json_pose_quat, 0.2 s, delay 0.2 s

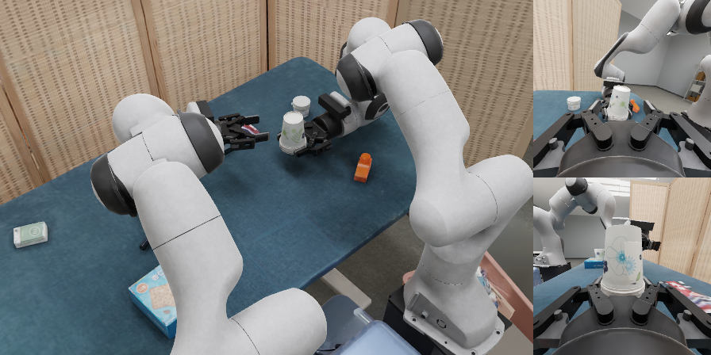R 536 -253 80, 3 100 0, 100 -3 1, 71. L 563 -183 158, -33 -94 -6, -93 32 18, 85. Camera -332 454 1088, 57 -41 -71, -59 -80 -1
{"right": {"position": [0.536, -0.253, 0.080], "rotation": [0.489, -0.507, -0.494, -0.510], "gripper": 0.071}, "left": {"position": [0.563, -0.183, 0.158], "rotation": [0.594, 0.471, -0.554, 0.345], "gripper": 0.085}}

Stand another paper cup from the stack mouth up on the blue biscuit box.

{"right": {"rotation": [0.490, -0.507, -0.494, -0.510]}, "left": {"position": [0.558, -0.202, 0.147], "rotation": [0.572, 0.447, -0.572, 0.382]}}
